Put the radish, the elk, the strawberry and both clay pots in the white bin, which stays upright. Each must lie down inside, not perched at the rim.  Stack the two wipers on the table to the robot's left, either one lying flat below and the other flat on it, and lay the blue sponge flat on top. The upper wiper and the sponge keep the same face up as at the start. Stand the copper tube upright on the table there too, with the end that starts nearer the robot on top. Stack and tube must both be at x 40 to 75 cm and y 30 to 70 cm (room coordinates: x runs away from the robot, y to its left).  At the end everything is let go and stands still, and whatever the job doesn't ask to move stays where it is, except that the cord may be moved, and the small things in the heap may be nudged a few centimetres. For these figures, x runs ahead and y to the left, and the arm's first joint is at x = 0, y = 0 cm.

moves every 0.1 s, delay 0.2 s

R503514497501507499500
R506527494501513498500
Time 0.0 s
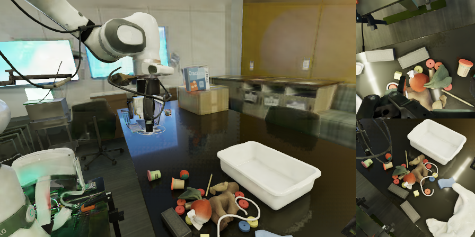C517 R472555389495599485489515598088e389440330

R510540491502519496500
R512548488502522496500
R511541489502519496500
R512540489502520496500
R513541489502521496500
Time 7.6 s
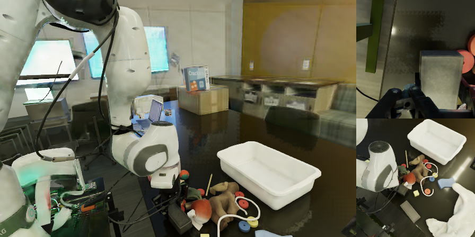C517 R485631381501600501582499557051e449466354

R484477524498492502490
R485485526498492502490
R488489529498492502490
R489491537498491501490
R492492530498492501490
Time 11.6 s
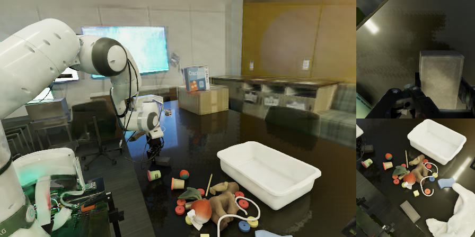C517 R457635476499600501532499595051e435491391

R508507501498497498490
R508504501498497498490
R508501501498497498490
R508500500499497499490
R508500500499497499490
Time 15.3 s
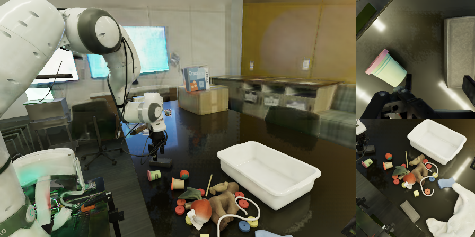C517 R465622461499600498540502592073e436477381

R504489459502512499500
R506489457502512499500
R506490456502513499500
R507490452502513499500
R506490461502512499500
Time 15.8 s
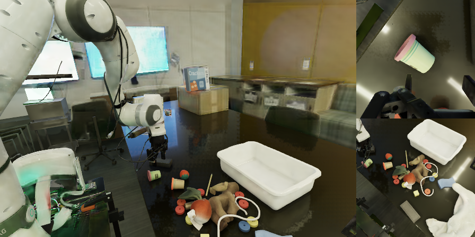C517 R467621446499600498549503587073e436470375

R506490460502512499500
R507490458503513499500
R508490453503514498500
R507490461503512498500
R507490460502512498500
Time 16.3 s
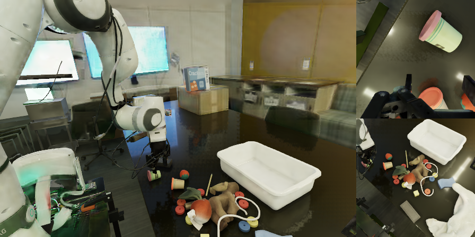C517 R469621433498600497557503582073e437466370

R507490459502512498500
R509490455502513498500
R508490463502512498500
R509490461503512498500
R509490460503513498500
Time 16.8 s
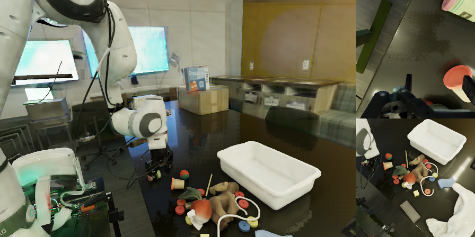C517 R472622415498600497566503575073e437462364

R510490455503514498500
R509490463502511498500
R510490461502511498500
R510490460502511498500
R512490455502512498500
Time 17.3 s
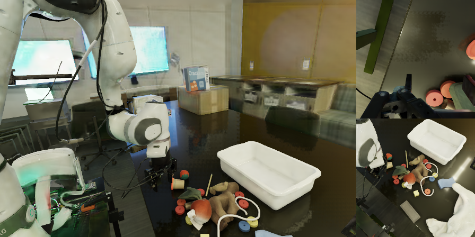C517 R475622402498600498574503568073e438460359

R510491462502510498500
R511491461503509498500
R511491459503510497500
R513491454502511497500
R511491462502509497500
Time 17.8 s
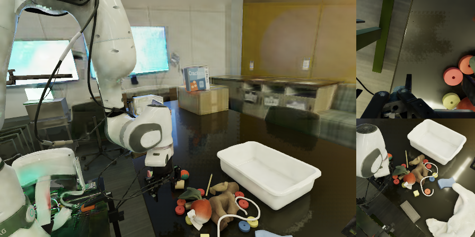C517 R478622388497600498581504559073e439458354

R511490461502509497500
R512490459502510497500
R513491454502511497500
R512491461502509497500
R512491460501509497500
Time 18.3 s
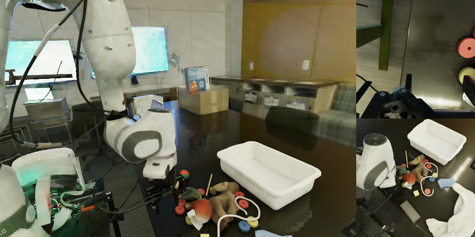C517 R481622374497600498586503550073e440457348

R512491458501510497500
R513491453501511497500
R512491462501508497500
R512491460501509497500
R512492461501509497500
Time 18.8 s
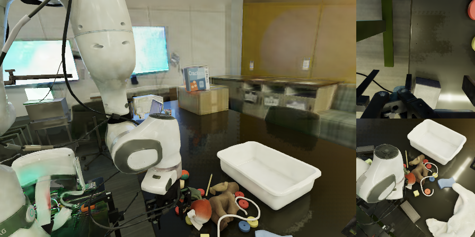C517 R484622358497600499592504540073e442456341

R511492462501509497500
R509492471501507497500
R508492474501506496500
R508492478501506496500
R507492479501505497500
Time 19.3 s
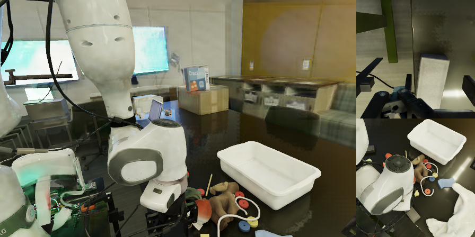C517 R487622345496600499595504532073e443456334

R507492479501505497500
R507492482501504497500
R506492485500504497500
R506492487500504497500
R506492488500504497500
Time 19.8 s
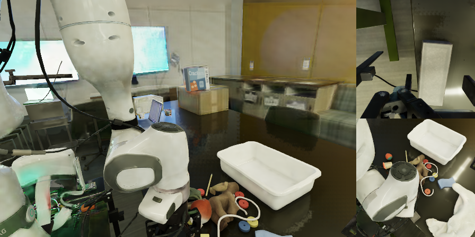C517 R488622339497600500596503528073e444456331

R507492486500504497500
R507492486500504497500
R506492488500503497500
R506492491500503497500
R506492493501502497500
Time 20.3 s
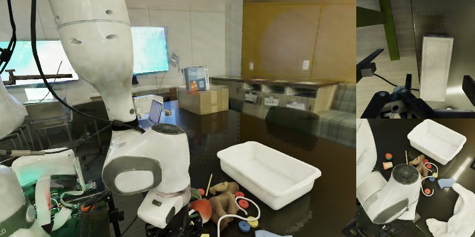C517 R489622337497600500597503526073e444456330

R506492494501502497500
R506492494500502497500
R504493496500502497500
R502495498
R499497499
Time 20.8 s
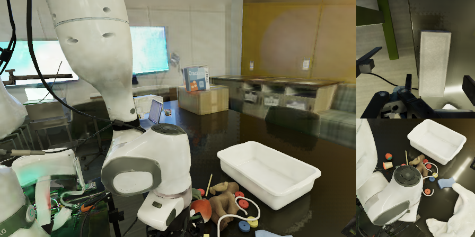C517 R490621335498600500597502524073e443455330

R498499499
hold
hold
hold
hold
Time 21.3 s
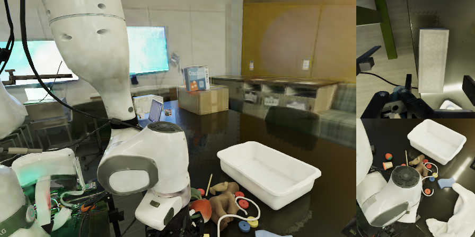C517 R490620335500600500597500523073e442454329

hold
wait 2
R501513500
R501524500
R500535501
R500540501
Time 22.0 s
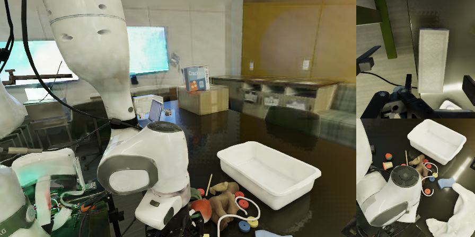C517 R490620335500600500597500523073e443455330

R502540501
R505532501
R506528501
R507524501
R506522501
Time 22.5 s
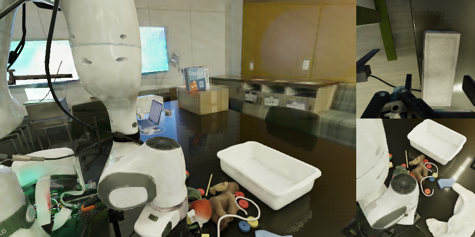C517 R489628335500600500597500523073e450461331

R505521501
R504519501
R504519501
R504519501
R504519501
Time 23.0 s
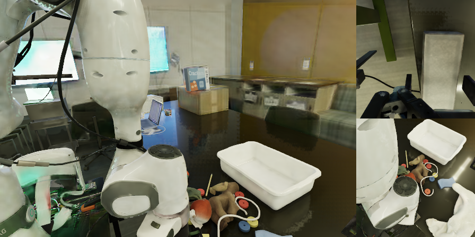C517 R489633335500600500597500523073e455465332

R504516501
R503513502
R503511502
R503509502
R503509501
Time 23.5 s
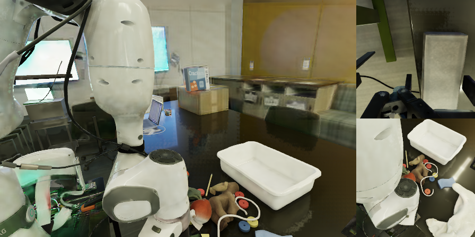C517 R489636334500600500597500523073e457468332

R503509501
R503508501
R502506501
R501504501
hold
hold
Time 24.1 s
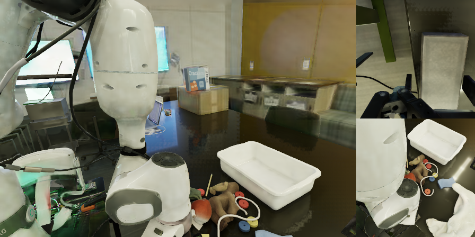C517 R490638335500600500597501523073e459470333

R500498501
R500498501
R500498501
R499498501
R499498500
R499498500
R499498500
R499498500
R499498500
R499498500
R499498500
R499498500
R499498500
R499498500
R499498500500500500460
R499498500500500500460
R499499500500500500460
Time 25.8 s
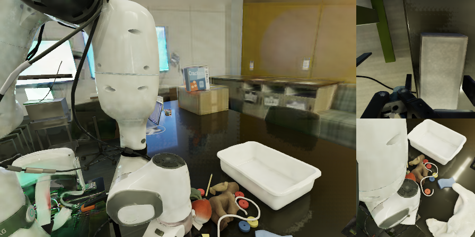C517 R490639335500600500597500524071e459471333

R499499500500500501460
R499500500500500501460
R499500500500500501460
R499500500500500501460
R499486501
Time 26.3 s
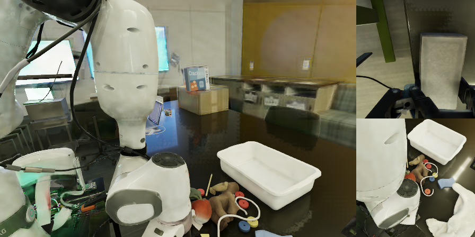C517 R490638335500600500597500524051e459470333

R499473502
R497457515500496501490
R494445527500491500490
R490450538500489500490
R487460544500488500490
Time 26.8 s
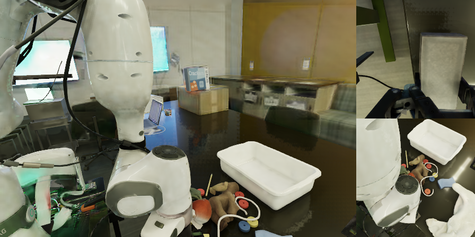C517 R491634336500600500597500524051e456466333

R486471546500488501490
R489483532500492501490
R491491532499492501490
R492495535499492501490
R492496542499491501490
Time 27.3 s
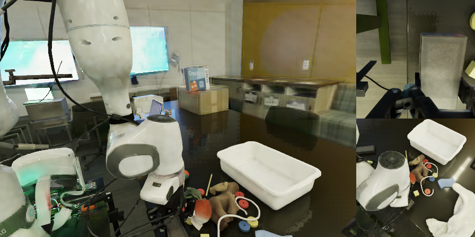C517 R488620351500600501593500537051e442455337

R494497534499493501490
R496498536499493500490
R498499539499493500490
R498500544499491500490
R500501535499493501490
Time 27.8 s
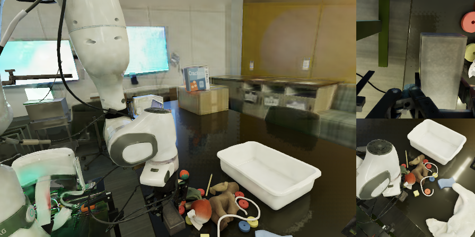C517 R483618365500600501588500547051e438454343

R499502537499493501490
R499503539499492501490
R499504546499491500490
R500505537499493500490
R499507539499492500490
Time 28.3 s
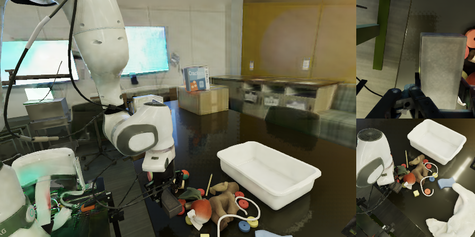C517 R481617379500600501583500556051e435454349

R499508541499491501490
R498509546498490501490
R500510538498493501490
R500510540498492501490
R499511542499491501490
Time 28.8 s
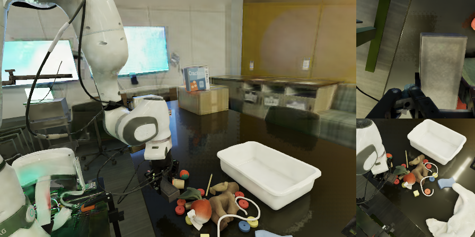C517 R478616393500600501577499564051e433454354

R499511548499490500490
R500511538499493500490
R499511540498492500490
R498511542498492500490
R498511548498490500490
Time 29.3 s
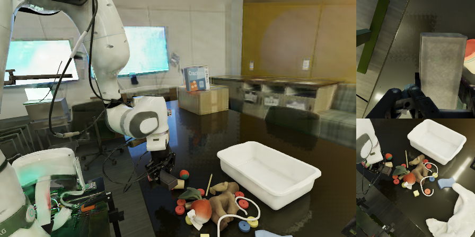C517 R475616407500600501570499571051e433456359

R499511540498493501490
R499512541498492501490
R500512543498492500490
R499512549499490500490
R499512540499492500490
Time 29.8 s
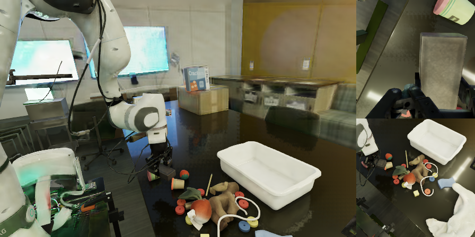C517 R473615421499600501563500578051e432459364

R498513541498492500490
R499513543498491500490
R498513549498489500490
R500513540498491500490
R499514541498491500490
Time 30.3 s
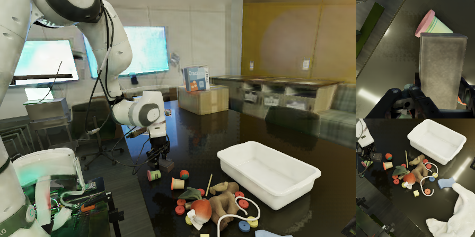C517 R470615435500600501555499584051e432462369

R499515543498490500490
R498515549499488500490
R499514540499490500490
R499517542499490500490
R499519543498489500490
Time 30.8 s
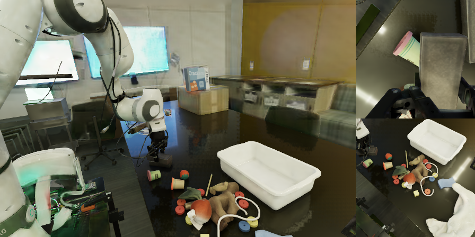C517 R468615448499600501548500588051e432466374

R499520548498488500490
R498525549498487500490
R498528546499488500490
R500530540499489499490
R502527529499491499490
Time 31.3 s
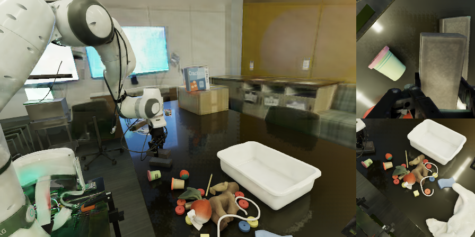C517 R465617464499600501537500593051e432473381

R503528522498494499490
R504527516498495500490
R504527513498496500490
R504526512498496499490
R503524511499496499490
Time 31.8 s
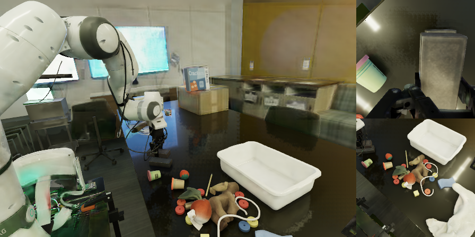C517 R464622472499600501532499595051e433480386

R502524509499496499490
R503523506499496499490
R503523505499497499490
R504522505499497499490
R504519505499497499490
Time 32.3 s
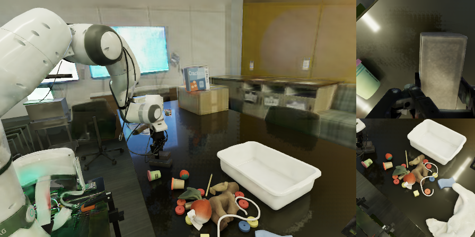C517 R464626474498600501532500595051e434485388

R504516505499497498490
R504515504499497498490
R504514504499496498490
R504514504499497498490
R504513503499497499490
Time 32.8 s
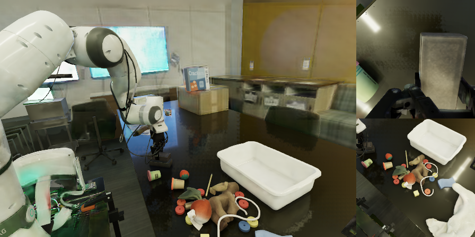C517 R463628474498600500532500595051e434486389

R503509502
R502505502
hold
hold
R499499498
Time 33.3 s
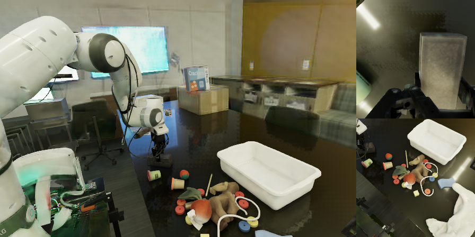C517 R465631475499600500529500596051e434490391

R499499497
R499499497
R499499498
R499499498
R499499498
R499499498
R499499498
R499499498
R499499498
R499499498
R499499498
R499499498
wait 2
R499499499500500500521
R499499499500500500521
R499499499500500500521
